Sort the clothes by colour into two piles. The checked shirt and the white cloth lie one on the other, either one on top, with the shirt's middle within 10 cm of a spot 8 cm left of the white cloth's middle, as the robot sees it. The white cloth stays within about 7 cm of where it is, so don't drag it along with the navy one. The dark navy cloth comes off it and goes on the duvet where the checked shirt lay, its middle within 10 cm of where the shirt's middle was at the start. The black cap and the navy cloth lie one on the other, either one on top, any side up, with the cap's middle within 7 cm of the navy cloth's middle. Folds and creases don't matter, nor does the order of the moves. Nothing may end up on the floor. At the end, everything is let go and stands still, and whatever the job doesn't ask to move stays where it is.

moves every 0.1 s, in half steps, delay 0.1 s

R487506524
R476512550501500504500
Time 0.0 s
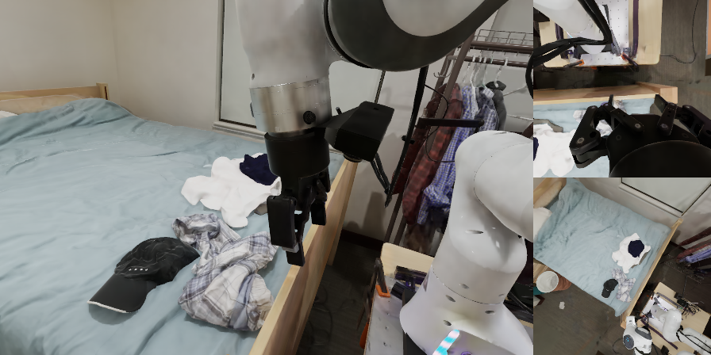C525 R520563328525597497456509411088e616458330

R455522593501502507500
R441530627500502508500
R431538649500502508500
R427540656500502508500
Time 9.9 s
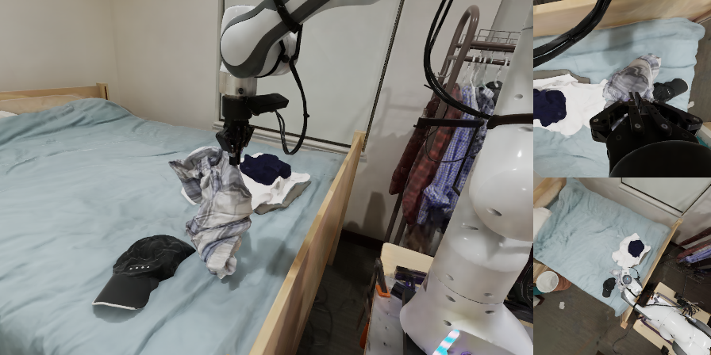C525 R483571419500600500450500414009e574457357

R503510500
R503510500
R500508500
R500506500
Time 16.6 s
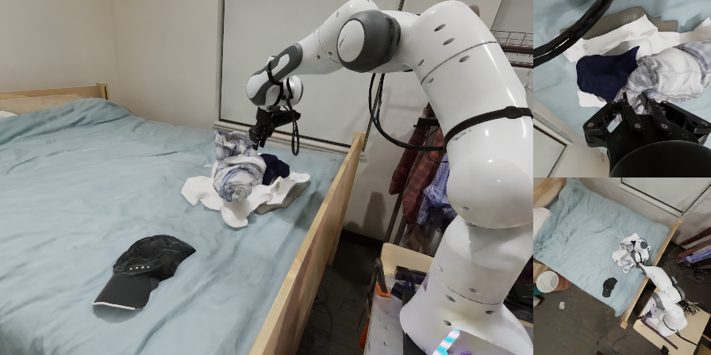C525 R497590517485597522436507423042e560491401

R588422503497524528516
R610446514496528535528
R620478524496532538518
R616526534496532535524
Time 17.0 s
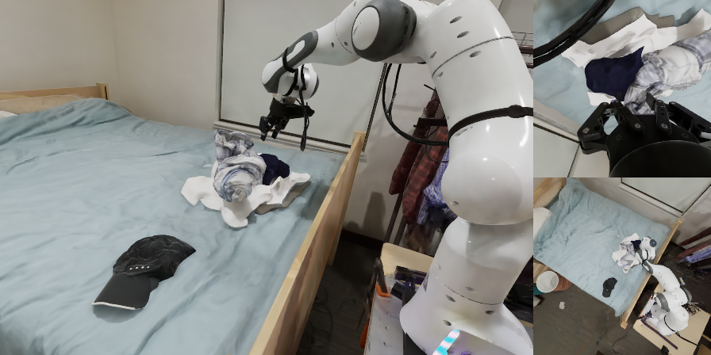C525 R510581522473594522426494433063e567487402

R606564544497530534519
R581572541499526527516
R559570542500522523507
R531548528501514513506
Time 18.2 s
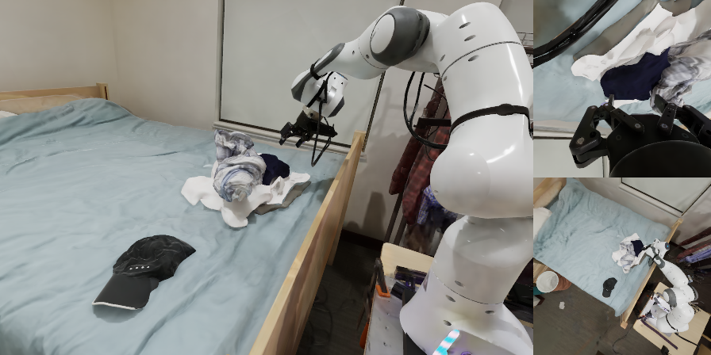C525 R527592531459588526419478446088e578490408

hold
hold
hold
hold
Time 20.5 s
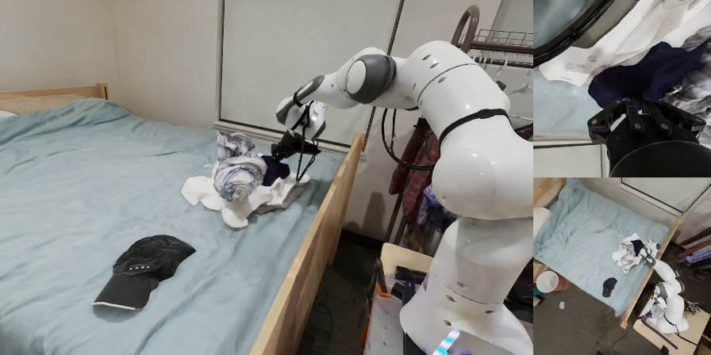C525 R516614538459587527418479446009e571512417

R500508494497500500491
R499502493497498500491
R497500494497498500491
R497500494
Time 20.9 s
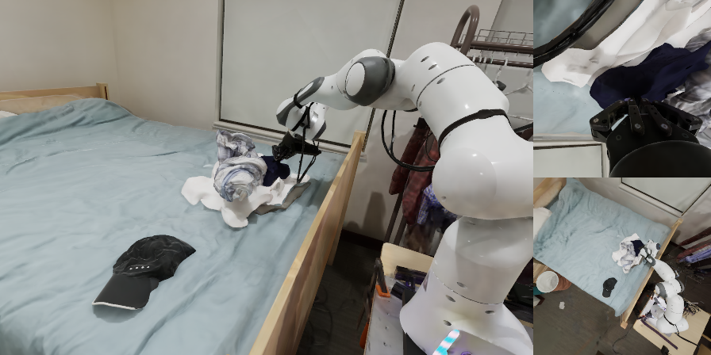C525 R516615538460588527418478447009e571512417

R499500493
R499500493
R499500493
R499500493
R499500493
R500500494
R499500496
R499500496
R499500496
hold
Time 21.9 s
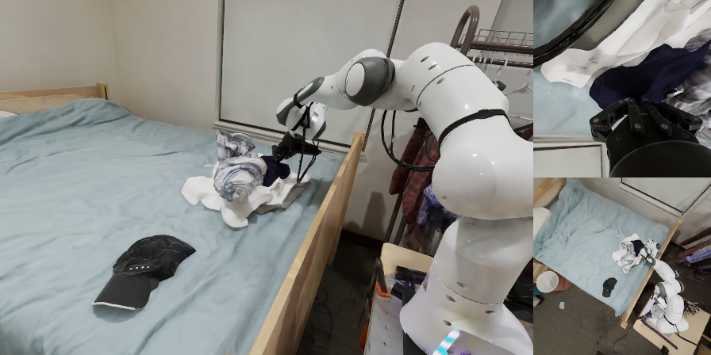C525 R516615538459588525419478446009e572512417

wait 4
R520476500
R538454501
R559426503
R579404506
R589382504
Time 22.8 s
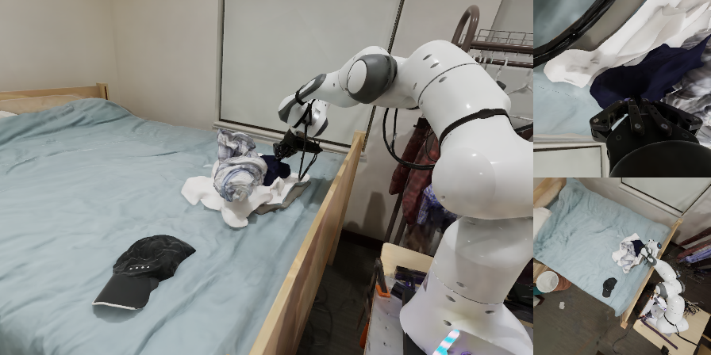C525 R519610538459588524419477447009e573509416

R592370501
R583356496507500499491
R569348490507500499491
R548326477507500499491
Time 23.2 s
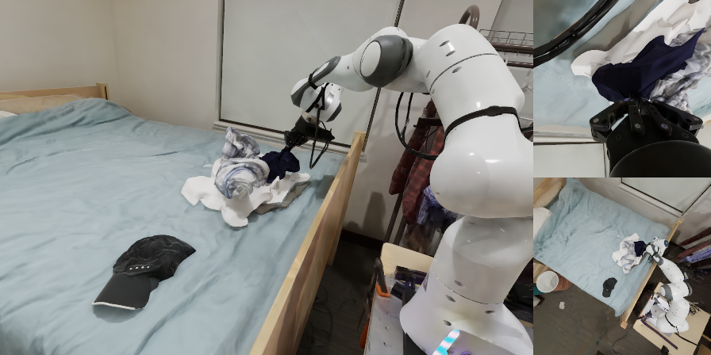C525 R528597538459588523419476447009e578500414

R533308470507500499491
R520296463506502500491
R511292460506504500491
R508316463506504500491
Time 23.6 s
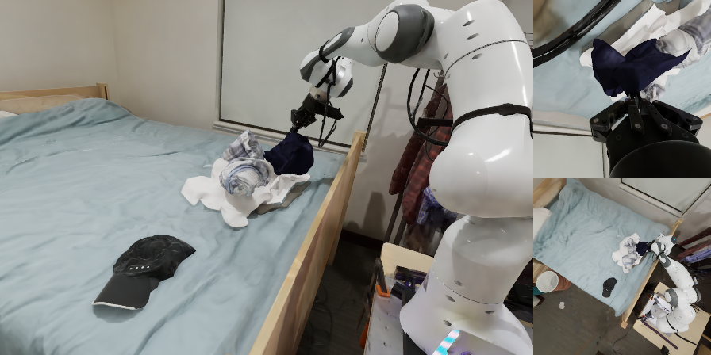C525 R531569534459588523420476446009e580486405

R507342470507504499491
R508396483507504499491
R510438496506504500491
R508468506507506501491
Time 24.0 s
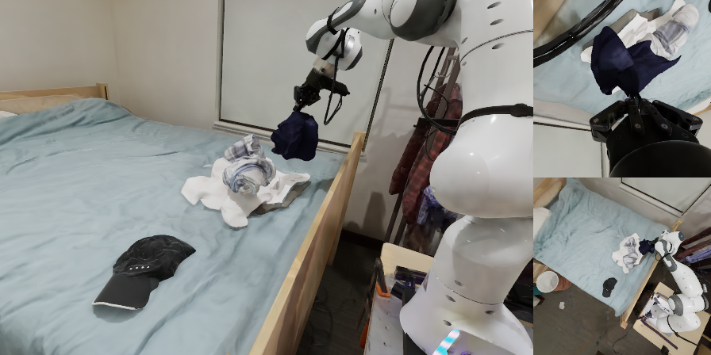C525 R530552528459589522420477445009e582477399

R510480513507506501491
R510478516508506500491
R507470518510506501491
R507470518510504501491
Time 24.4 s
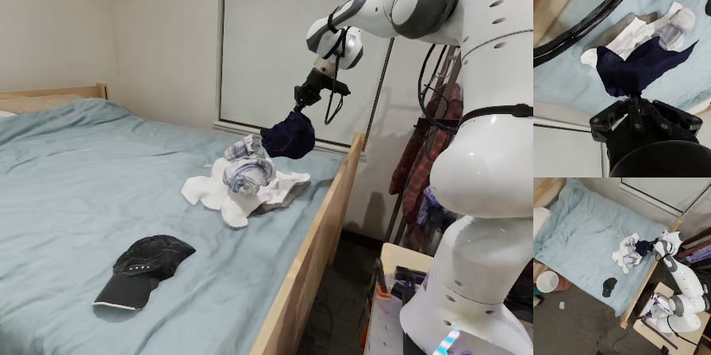C525 R531553528460589522419477446009e582477398

R503474511507504501491
R500484506
R499496501
R497504500
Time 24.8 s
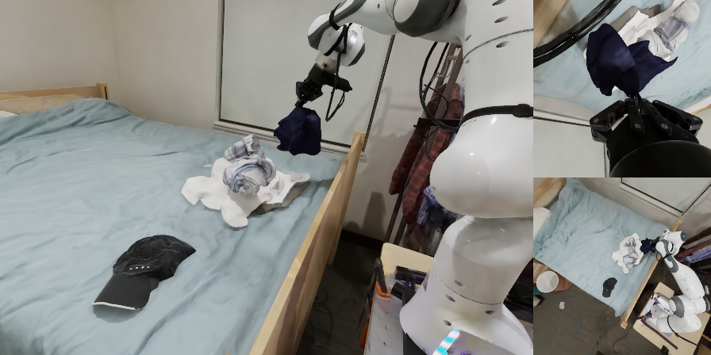C525 R532549530460588526418478447009e582476397

R499506499
R499506499
hold
hold
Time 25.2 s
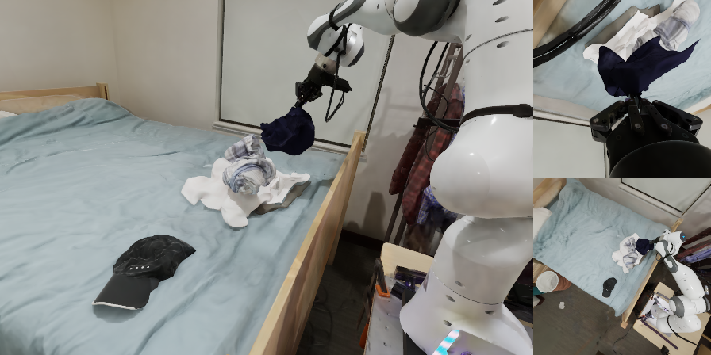C525 R532550530460588526418478447009e582476397

hold
hold
hold
hold
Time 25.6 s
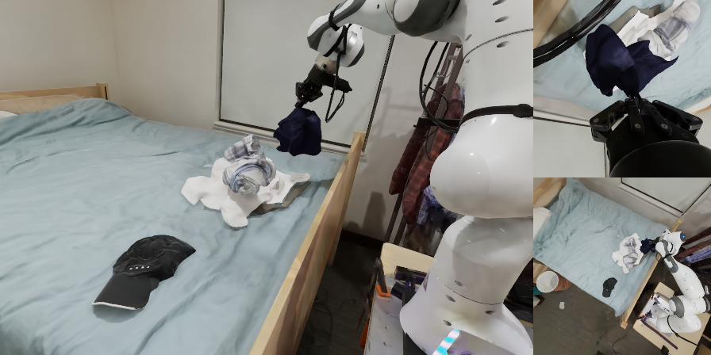C525 R532550530460588526418478447009e582476397

hold
hold
hold
hold
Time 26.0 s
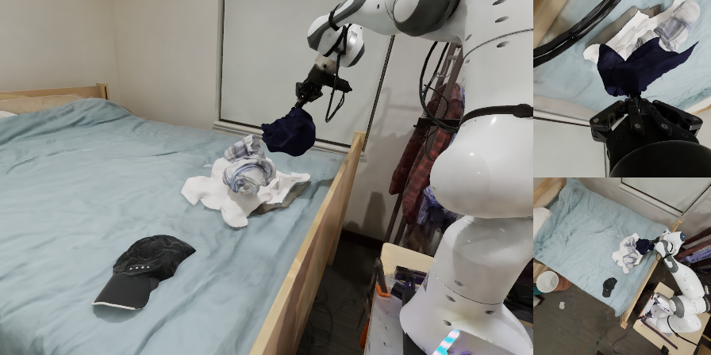C525 R532550530460588526418478447009e582476397

hold
hold
hold
hold
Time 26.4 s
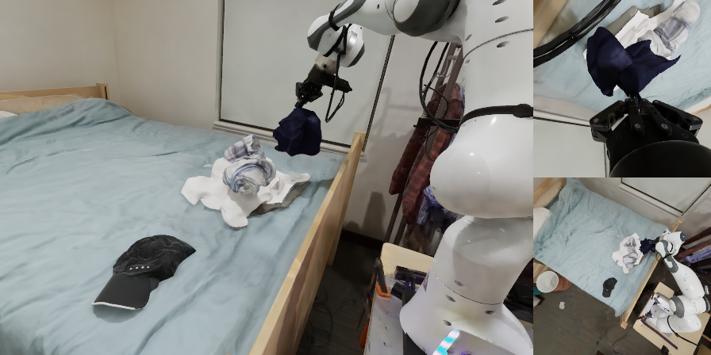C525 R532550530460588526418478447009e582476397

hold
hold
hold
hold
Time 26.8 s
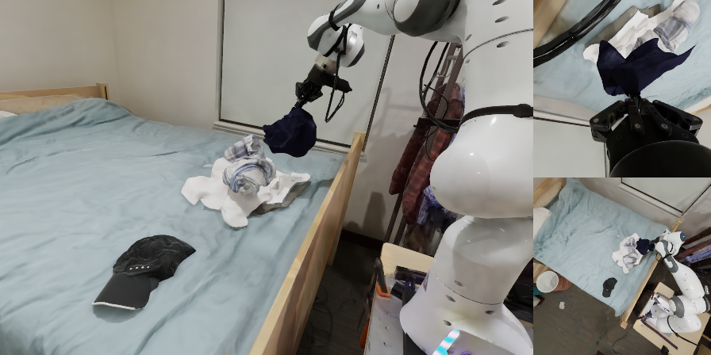C525 R532550530460588526418478447009e582476397

hold
hold
hold
hold
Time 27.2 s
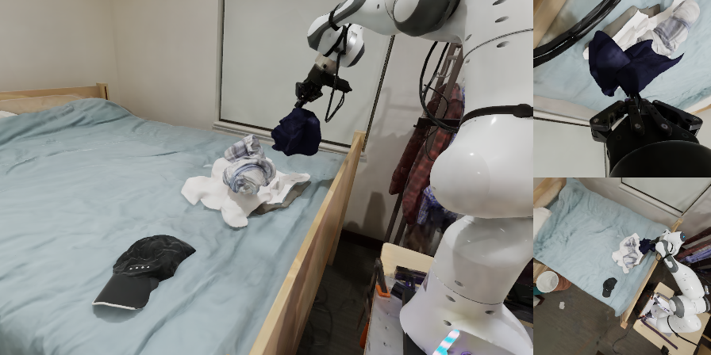C525 R532550530460588526418478447009e582476397

hold
hold
hold
hold
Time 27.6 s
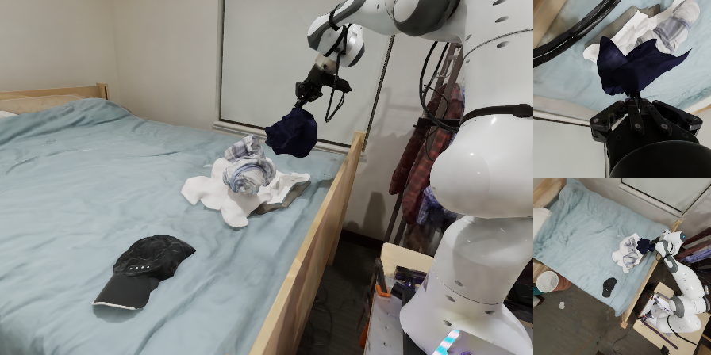C525 R532550530460588526418478447009e582476397

hold
hold
hold
hold
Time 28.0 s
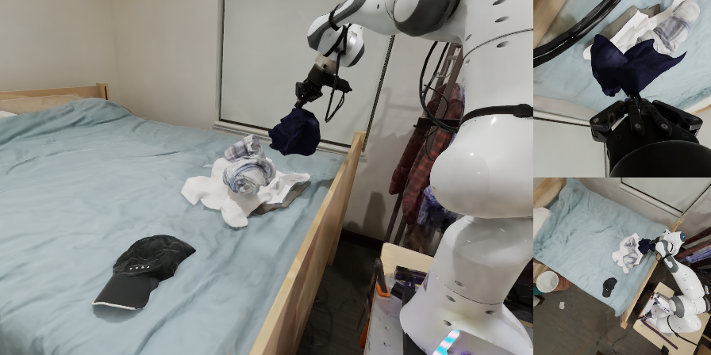C525 R532550530460588526418478447008e582476397

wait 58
R494478480
R487456459500498497492
R472424421497498494492
R462400385496498493492
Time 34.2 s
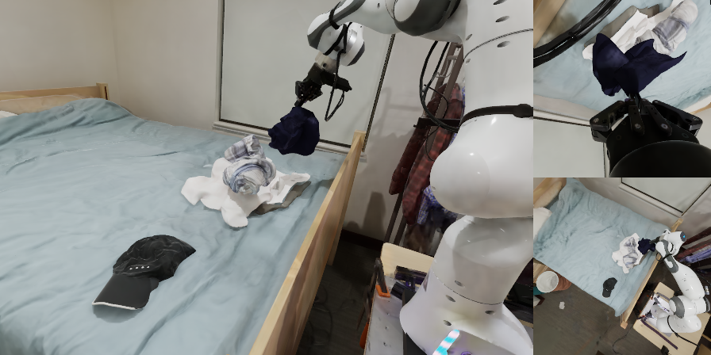C525 R530546528459588525419478446008e582474394

R450402349494502489492
R446414325494504486492
R439450309494504486492
R435480305494504486492
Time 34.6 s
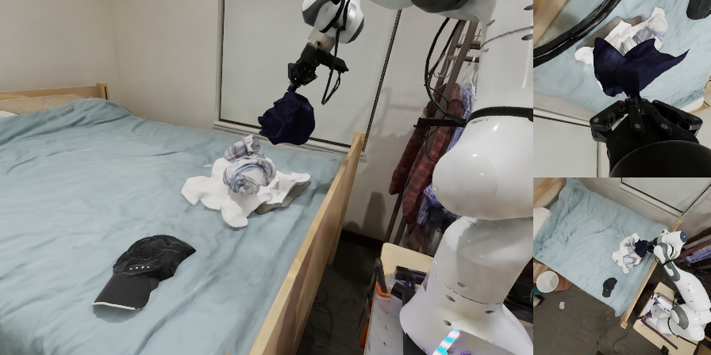C525 R520532513461589523419479445008e581467384

R433508306494504486492
R432520313494504486492
R433526320499506487492
R432528327500506489492
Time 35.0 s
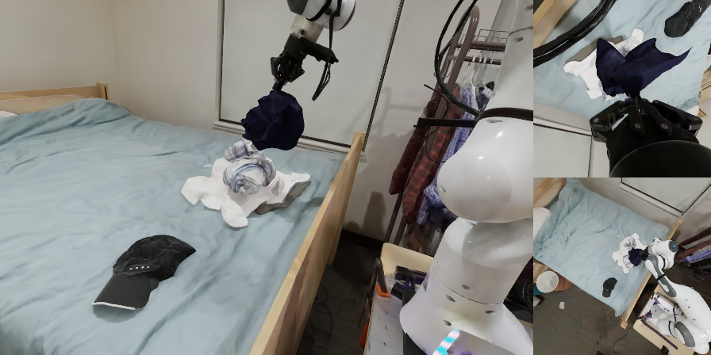C525 R504531484467593517419481444008e581459367

R435540330501506490492
R439550335501506490492
R446570342501506490492
R452586350503504489492
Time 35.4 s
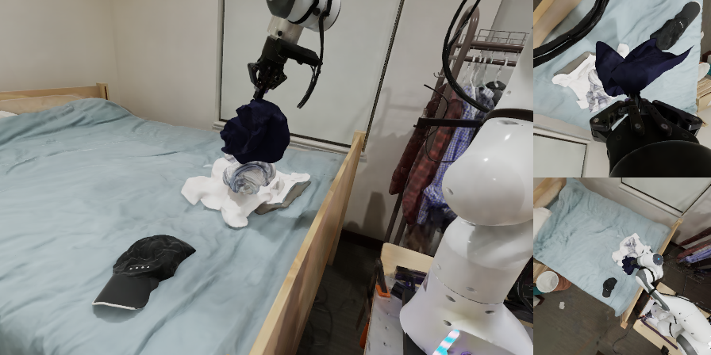C525 R492536463471595514418483445008e581456359

R459606363503504489492
R466618373501504490492
R472628381503504492492
R470634388503504492492
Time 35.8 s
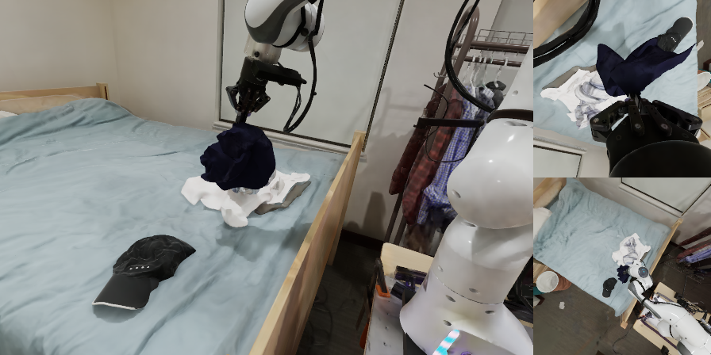C525 R482554440477597511418486445008e579456355

R472640393503504492492
R470642394501504493492
R482638402500502494492
R490632411501502496492
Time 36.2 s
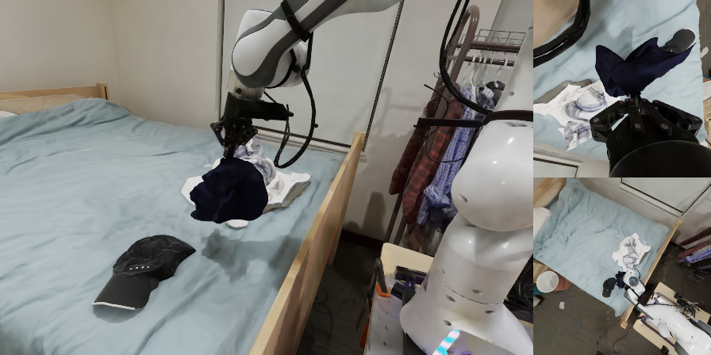C525 R476575423482598510417490445008e575457357

R507618425
R516608434
R527600439
R537598441
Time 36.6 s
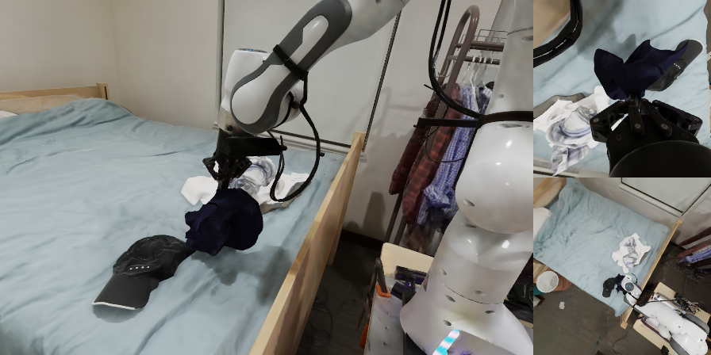C525 R477592413483598510417491445008e569460361

R545600441
R551602441
R555604442
R558608439
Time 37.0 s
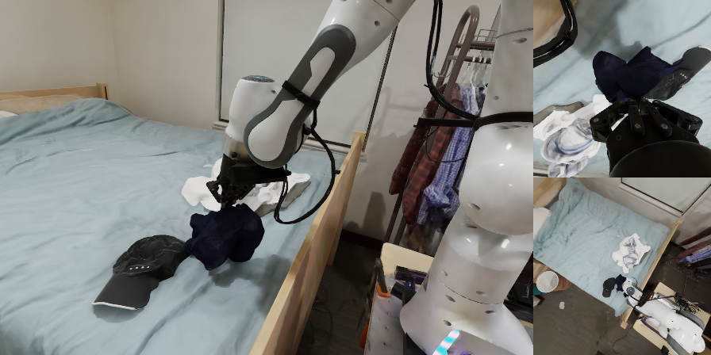C525 R480602408482598512417491445008e567461363

R552590448497502497527
R545576458494502494527
R541564467493504493526
R535556476494502494517
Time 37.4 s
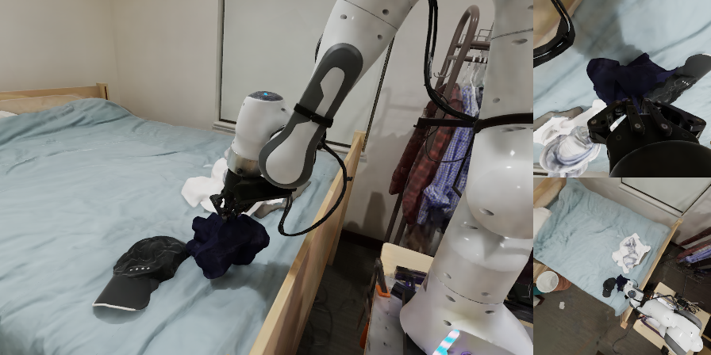C525 R483608403481597513417491445027e564462364

R530550482494502494507
R527544484496502496500
R527544484496502496500
R527542484496502496500
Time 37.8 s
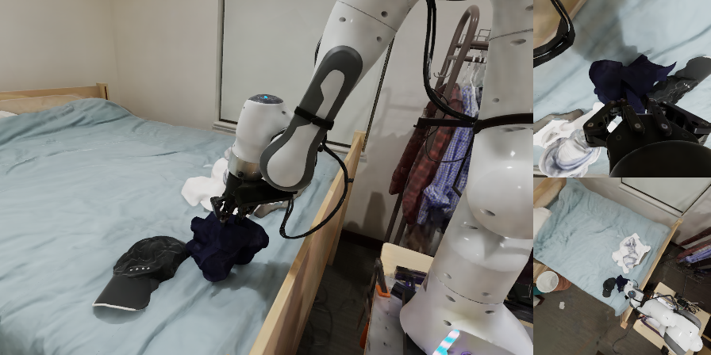C525 R483609403481597513417491445035e564463364

R527542484494502497500
R527542484494502497500
R527542484494502497500
R527542484494502497500
R525542486494502497500
R525542486494502497500
R525542486494502497500
R525542486494502497500
R525542486494502497500
R525542486494502497500
R525542486494502497500
R525542486494502497500
R525542486494502497500
R525542486494502497500
R525542486494502497500
R525542486494502497500
R525542486494502497500
R500500500500500500500
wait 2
R507508496
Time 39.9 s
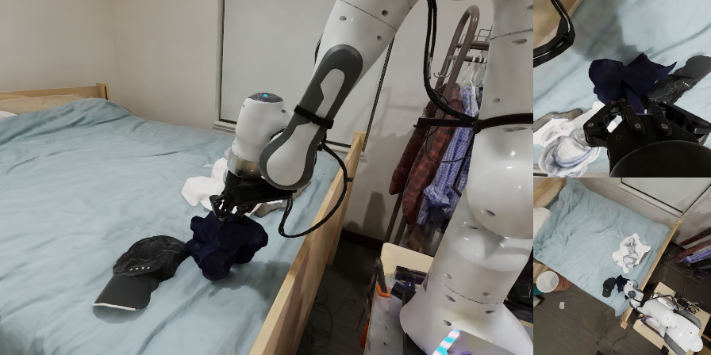C525 R482608403480597514417491445035e564462363

R511512494
R511514494
R511514494
R510484493497496494510
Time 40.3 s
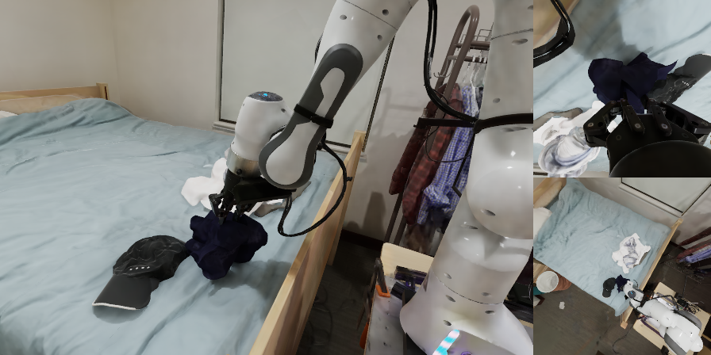C525 R482607404480597514417491445035e565462363

R507456490496492493510
R490412487494482489529
R475378483494474486520
R432388475496470484527
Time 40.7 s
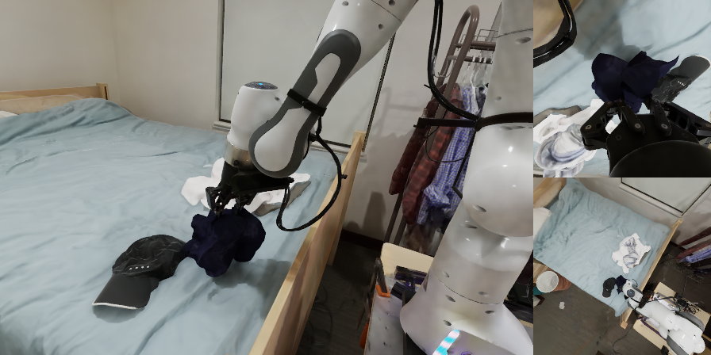C525 R479600403483598510420492440055e567461361

R394408465496466484517
R363454459496468484514
R343494456493470484506
R330530460493470484512
